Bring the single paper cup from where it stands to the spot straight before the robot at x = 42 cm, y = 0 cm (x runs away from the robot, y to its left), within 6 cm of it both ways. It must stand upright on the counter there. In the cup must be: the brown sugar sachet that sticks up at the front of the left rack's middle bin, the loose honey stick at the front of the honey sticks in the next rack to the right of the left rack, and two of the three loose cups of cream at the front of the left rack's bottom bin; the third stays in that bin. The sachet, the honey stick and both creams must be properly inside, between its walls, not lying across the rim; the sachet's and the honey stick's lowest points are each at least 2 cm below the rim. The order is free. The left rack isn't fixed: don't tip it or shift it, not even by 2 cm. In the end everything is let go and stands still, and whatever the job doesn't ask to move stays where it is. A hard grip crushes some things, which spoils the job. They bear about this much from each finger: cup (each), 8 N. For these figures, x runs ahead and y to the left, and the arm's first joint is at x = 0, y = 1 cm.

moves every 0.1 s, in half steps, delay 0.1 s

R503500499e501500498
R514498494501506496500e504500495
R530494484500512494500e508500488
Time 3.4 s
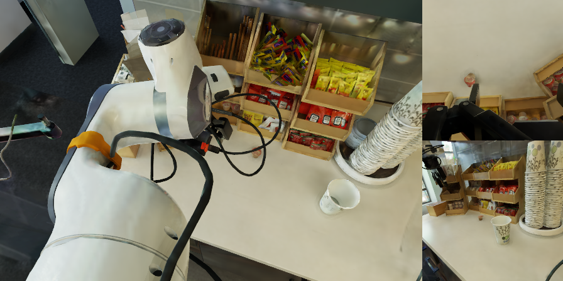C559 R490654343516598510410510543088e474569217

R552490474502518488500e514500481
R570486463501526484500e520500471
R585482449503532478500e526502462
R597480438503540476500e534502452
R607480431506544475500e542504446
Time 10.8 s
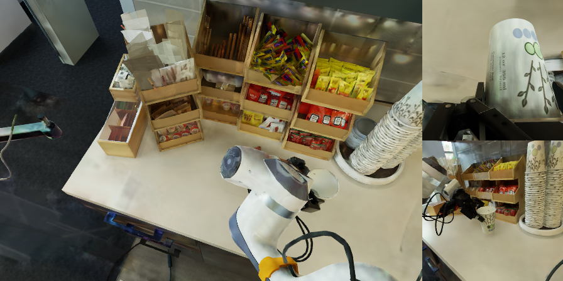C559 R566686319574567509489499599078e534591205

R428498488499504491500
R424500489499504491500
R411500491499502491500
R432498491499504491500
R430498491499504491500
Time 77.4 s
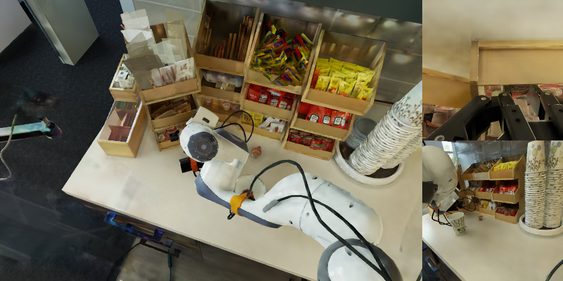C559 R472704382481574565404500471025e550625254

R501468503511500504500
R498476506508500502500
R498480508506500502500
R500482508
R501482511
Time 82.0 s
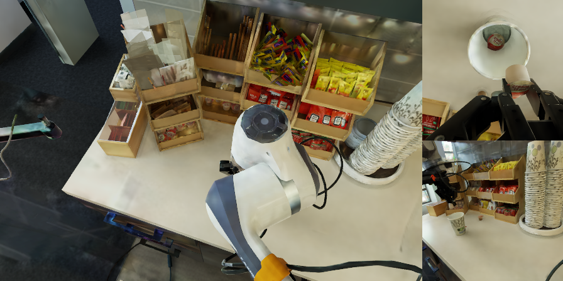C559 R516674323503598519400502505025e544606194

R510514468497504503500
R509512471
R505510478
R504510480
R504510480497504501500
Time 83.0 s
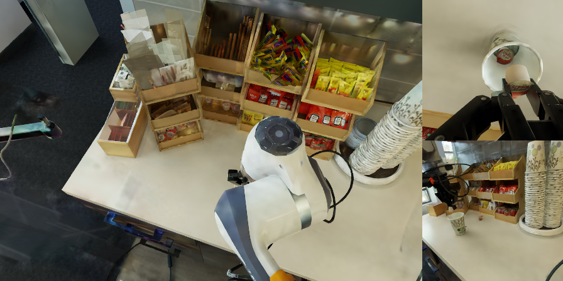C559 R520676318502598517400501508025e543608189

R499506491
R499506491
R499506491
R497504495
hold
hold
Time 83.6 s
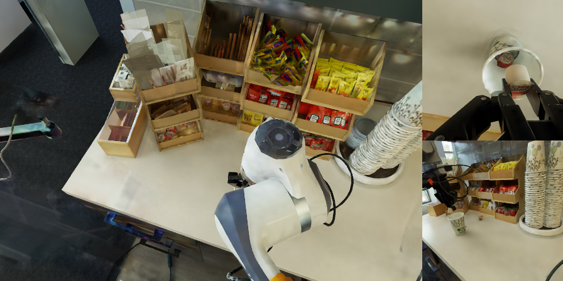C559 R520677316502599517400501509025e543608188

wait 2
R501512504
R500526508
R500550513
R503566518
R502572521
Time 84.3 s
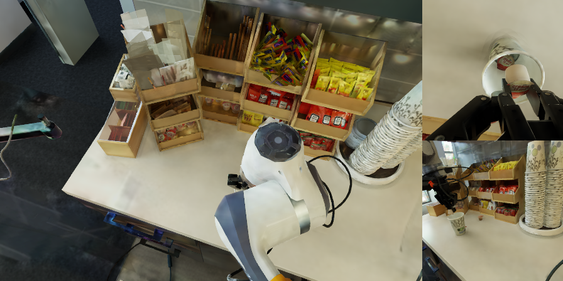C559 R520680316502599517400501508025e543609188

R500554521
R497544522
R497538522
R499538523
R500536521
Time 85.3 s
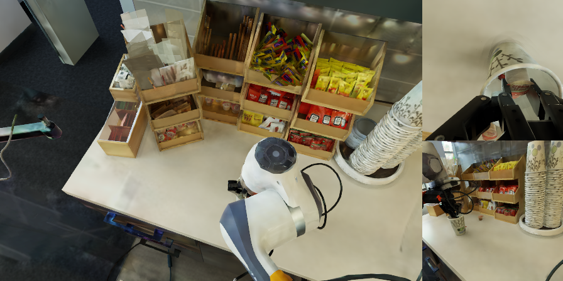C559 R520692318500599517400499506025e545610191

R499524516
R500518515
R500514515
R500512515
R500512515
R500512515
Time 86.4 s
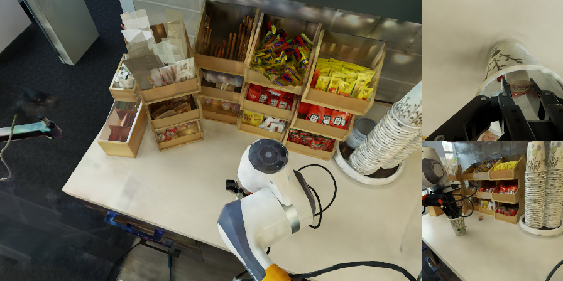C559 R520696320502599517400501509025e546608194

R504498501
hold
hold
hold
R498498499501498503506
R498498499501498503506
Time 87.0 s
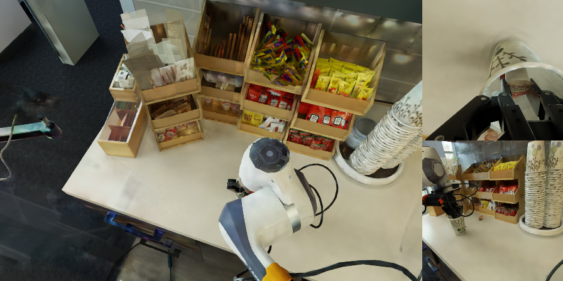C559 R520696320502599517400501509026e545608194

hold
hold
hold
hold
hold
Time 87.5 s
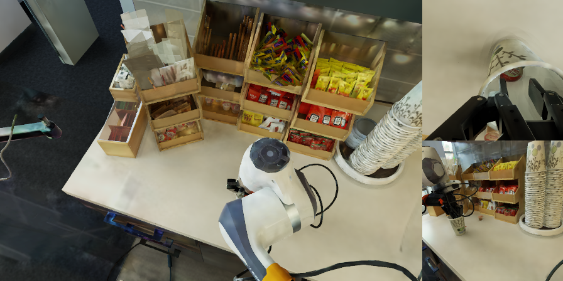C559 R520696320502598517400500509031e546608194

hold
hold
hold
R502490494
R500478492
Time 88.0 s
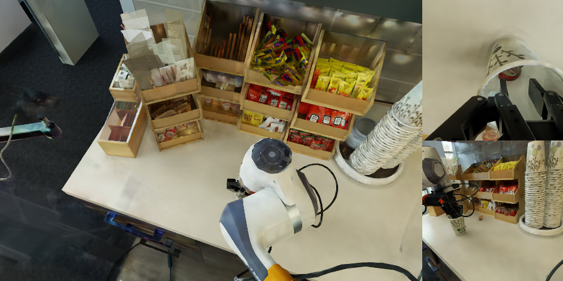C559 R520695320501598518400499508031e546609193

R500444487
R500414479
R500392473
R502386467
R501406471
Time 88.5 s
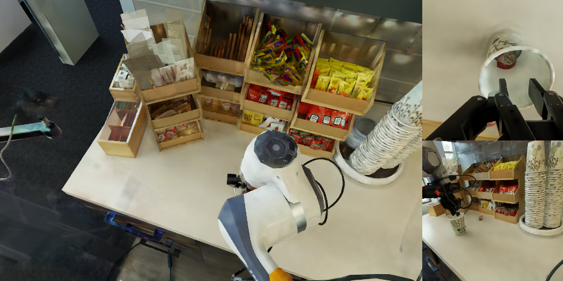C559 R520684320501598520400499508031e545609190

R500430473494502500500
R498460479494502500500
R497480482494500500500
R497492482494500500500
R497496484494500500500
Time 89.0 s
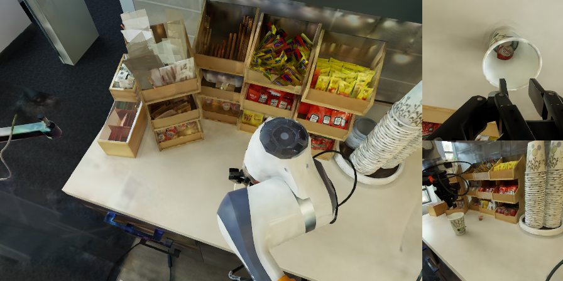C559 R520674318501598520400500509031e543610187

R497496484494500500500
R497496484494500500500
R498494487
R499496491
R501498496
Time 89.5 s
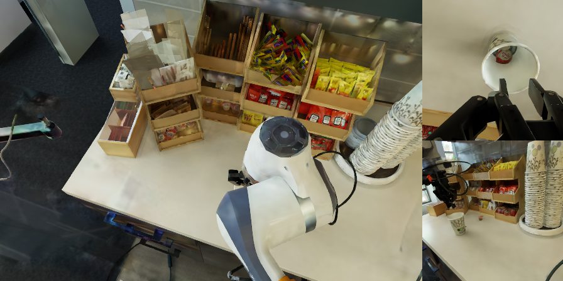C559 R520673316501598518400499508031e543610187

hold
hold
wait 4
R497490510498508508509
R493482521495514515509
R491468535494524525506
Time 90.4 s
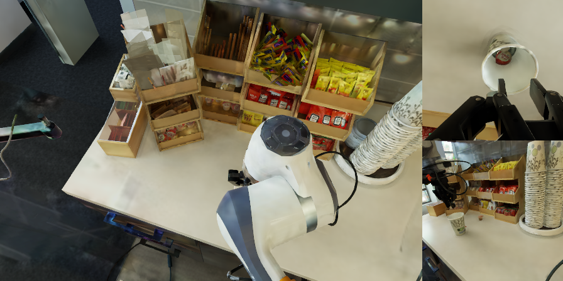C559 R520672316499599517400497509037e543610187

R488460551490532532500
R485456560489538536500
R486454567486540538500
R485454569486542540500
R486456567484542539500
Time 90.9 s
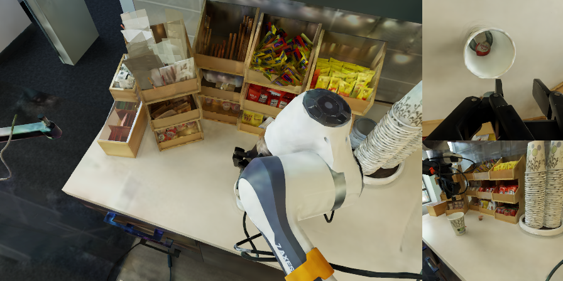C559 R517664323480597516407476527040e546609193

R486456565484542539500
R487456563484542539500
R487456563484540539500
R486456565483540541500
R486458565483542541500
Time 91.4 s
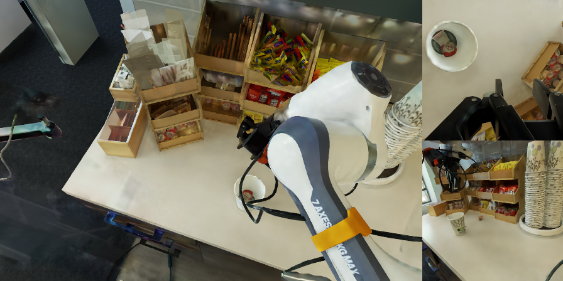C559 R515654333459589517425456548040e549609202

R485458569483542541500
R484458572485542541500
R482456578485542541500
R478458585485542541500
R475458593486542544500
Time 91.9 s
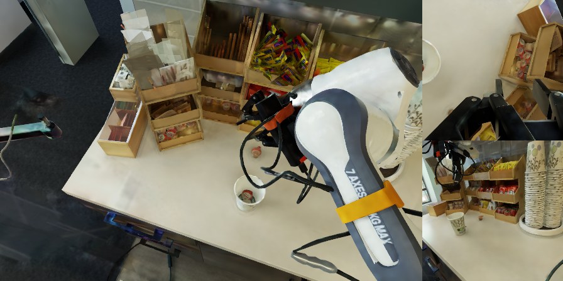C559 R513644343441578522451444566040e551610209

R471462600487540542500
R467466605486538538500
R468474595487532534500
R468476597489528530500
R467480599489526528500
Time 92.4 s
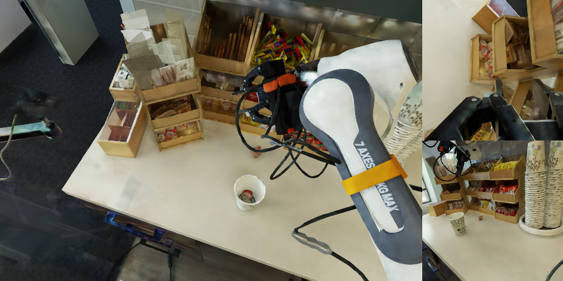C559 R508636358431565532478439577040e552611217

R465480604489524528500
R471488587489520522500
R472490590490518520500
R472492596490518520500
R474494599490518520500
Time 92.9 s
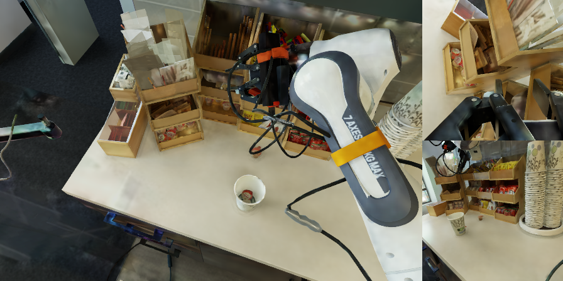C559 R504631372427557538494440580040e552613228

R474502597491514514500
R477508587493512510500
R481512576493510508500
R484514564492508506500
R489516549492506504500
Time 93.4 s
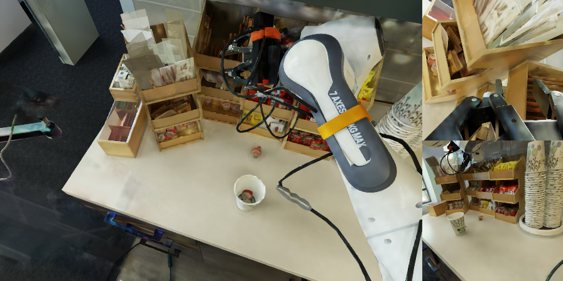C559 R500629385425553540501440580040e551614239

R491516543492506504500
R490516539493506502500
R491518537493506502500
R489520536493506502500
R488522538493506502500
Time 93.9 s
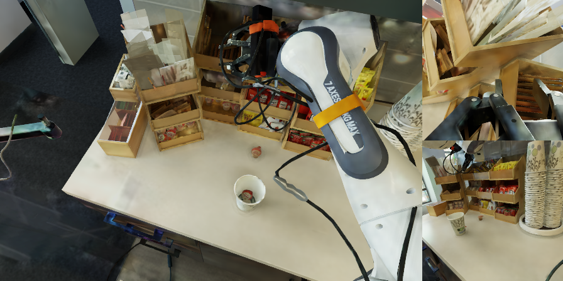C559 R500628389425552541502440580040e550614244

R488522538493506502500
R488522532493504502500
R490520526493504502500
R491520522494504500500
R490520518492504500500
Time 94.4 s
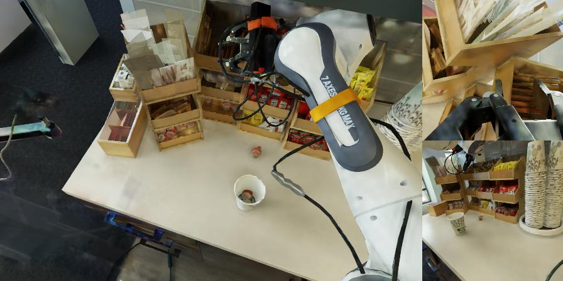C559 R499629392425552541503440580040e549615246

R491522516492504500500
R491522516492504500500
R491520514494504500500
R495514511
R498506506
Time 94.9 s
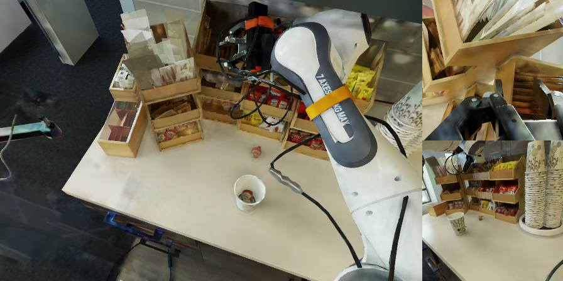C559 R498631394425553540504442582040e548615248

R503500503
R504498501
hold
hold
hold
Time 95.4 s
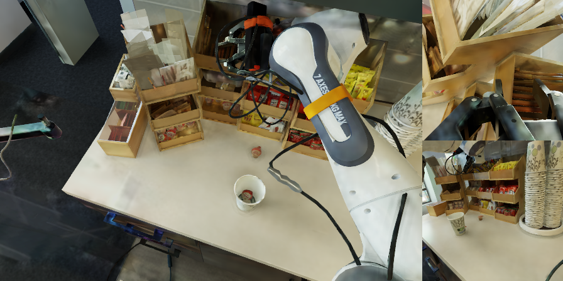C559 R498631395426553541505443582040e548615249

hold
R497500497
R497500497
R497500497
R497500497
R497500497
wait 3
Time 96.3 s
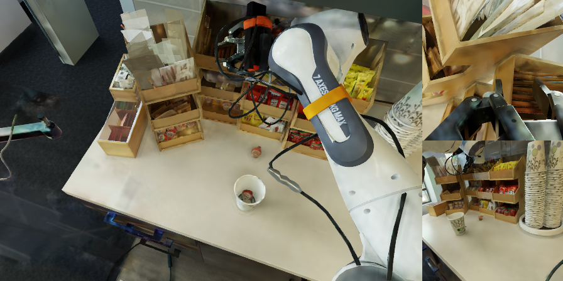C559 R498631395426553541505443582040e549616249

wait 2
Re511526504
Re520554510
Re526580517
R497500497e528598525
R496502499496496505500e523608532
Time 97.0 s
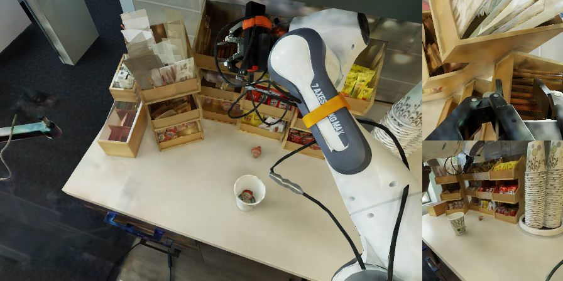C559 R499631394428554543504442581040e551621249

R495504503496496505500e515610540
R498502508e507610546
R500500508e499600544
R500498506
R501496503
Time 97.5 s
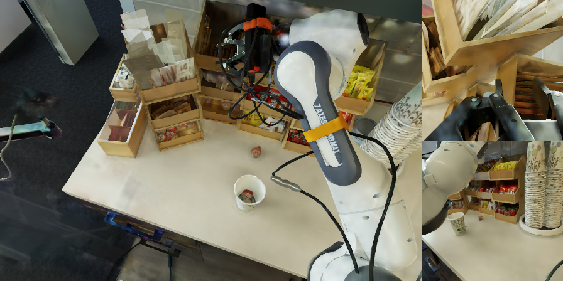C559 R498632394425552540504443582040e553639255

R505494497
R506492494500502494500
R506494495500502492500
R503500497500502494500
R503506499500502494500
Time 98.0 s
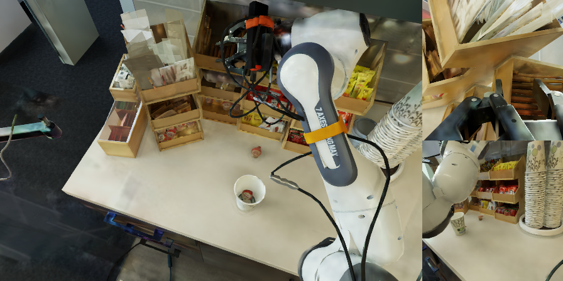C559 R498630395424551540505443582040e553644257

R501508498
R499506497
R501506498
R503506499
R503506499
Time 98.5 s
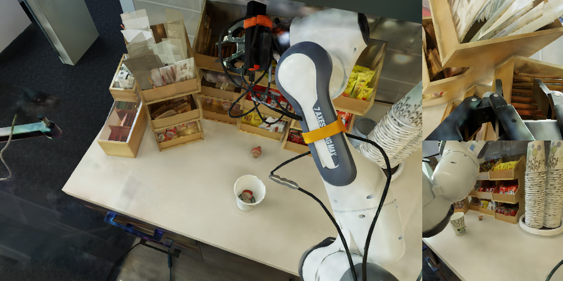C559 R498631395425552541504443582040e553644257

hold
hold
hold
R497496503
R497494503
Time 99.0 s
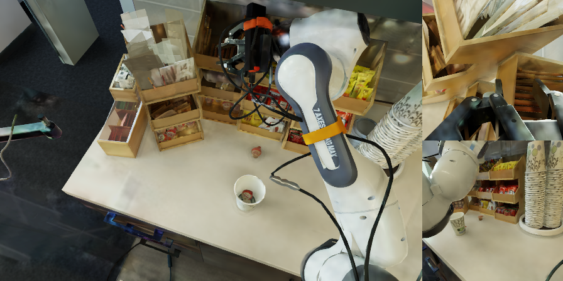C559 R498632394426554541504443582040e553643256

R499494504
R499496504
R499496502
hold
hold
hold
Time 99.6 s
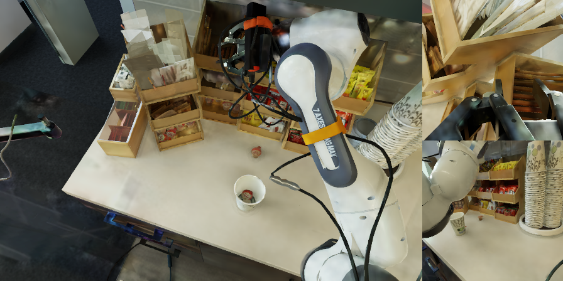C559 R498631394426553541504443582040e553643256

R495500503492502504484
R494500506486506504484
R491500510477510506488e490454505
R491500514474514504500e486442510
R492498519470516503500
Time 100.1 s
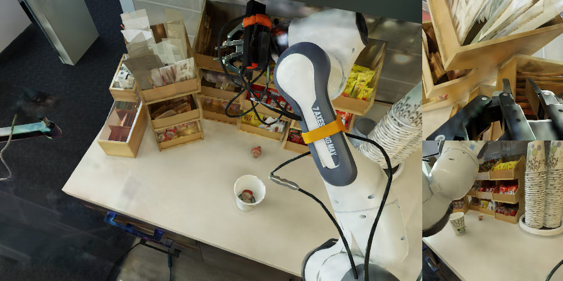C559 R497632394425553540509449585024e553642257

R496496520468516501500
R495494522468516503500
R493496523467516504500
R492498520465514504500
R490500518465514504500
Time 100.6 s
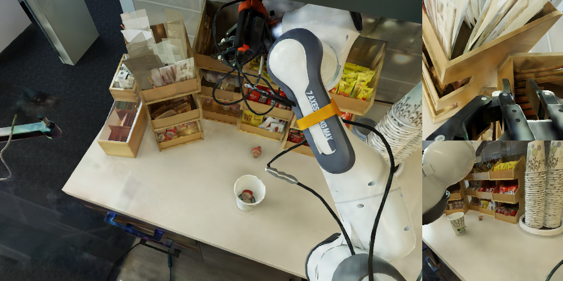C559 R495632397427557538521466592024e550634259

R491500516463512503500
R490500513463512503500
R490500513463512503500
R490498513463512505500
R490498512463510505500
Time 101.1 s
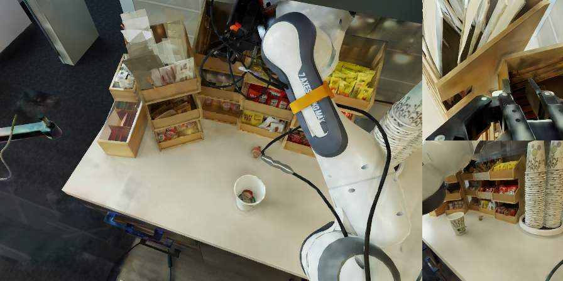C559 R494632400429562533532486594024e546629263

R488500511465510506500
R488500511465510506500
R486500510465512506500
R486500510463512505500
R486502510463510505500
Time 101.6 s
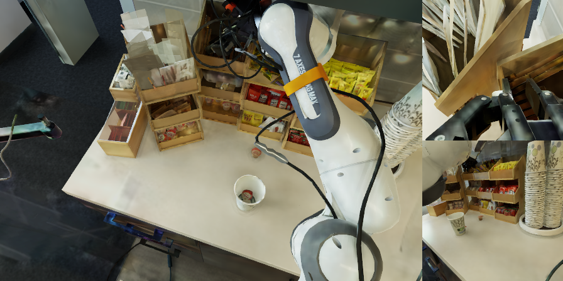C559 R492632403429564528541506591024e540625269

R487502508465508504500
R487502508469508505500
R488500505478504504500
R492502500485500502500
R494504494489496501500
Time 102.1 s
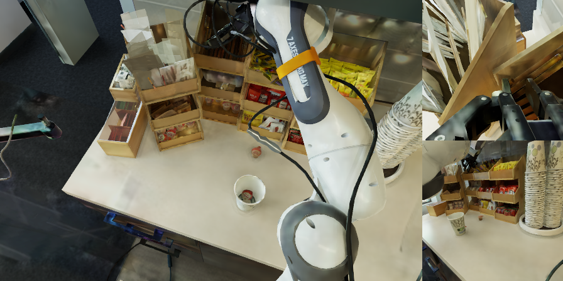C559 R491632405429566524548521585024e534623274

R494506492491496501500
R492508491491494501500
R490508491493494502500
R489508495496494501500
R492504498
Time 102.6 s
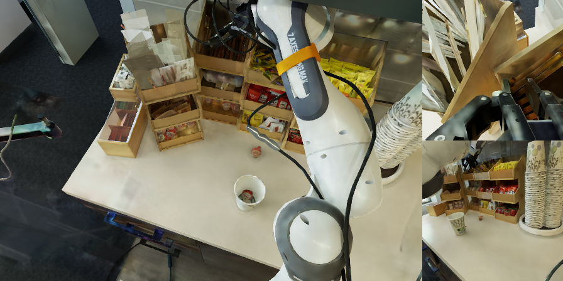C559 R491632405429567521548524585024e533622276

R496504499
hold
hold
hold
hold
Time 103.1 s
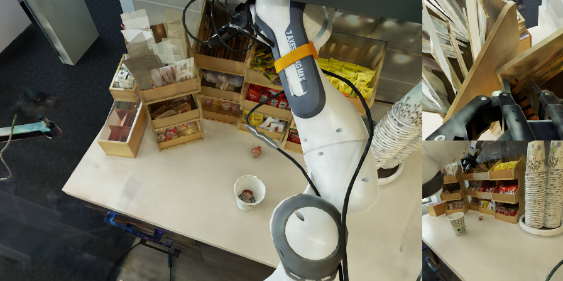C559 R490632405429567520547525585024e532622277

hold
hold
R500502500500500500522
R501502498500500500522
R500502500500500500518
R498500499500500500509
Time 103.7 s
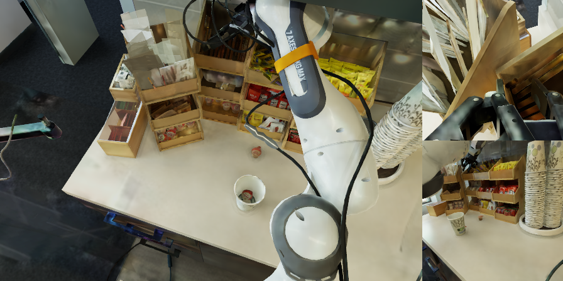C559 R490632405429567520547525585042e532622277

R498500499
R498500499
R498500499
R498500499
R498500499
R498500499
hold
R500500500
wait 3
R498500499506496500506
R496498501513494500506
R492496504520490498500
R492494506526488496500
